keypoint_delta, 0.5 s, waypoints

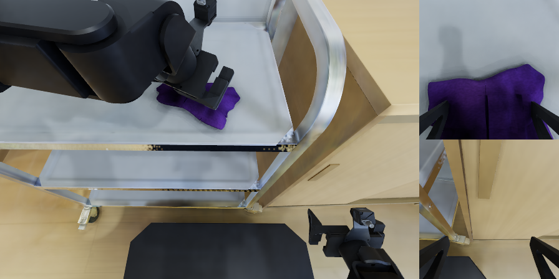R 307 501 79, 8 55 83, 99 -14 -1, 99. L -26 258 271, 23 88 41, 87 1 -50, 99. Base. Camera 289, 0 86 51, 100 0 0

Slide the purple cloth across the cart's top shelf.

R500500500504499500495501500 L444502495496501511489499496 B500500496
